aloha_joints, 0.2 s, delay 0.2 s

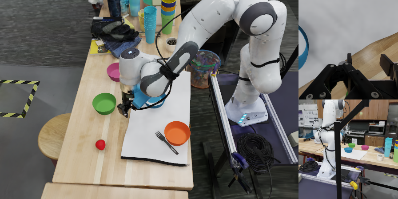R joints 2 12 2 -127 7 144 40, 562 53 80, 6 9 -99, 67 73 11, 56. Camera 515 693 1012, -4 -60 -80, -100 7 0
[0.035, 0.203, 0.035, -2.225, 0.129, 2.508, 0.707, 0.63]

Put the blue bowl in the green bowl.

[-0.075, -0.156, -0.056, -2.678, 0.335, 2.664, 0.398, 0.63]
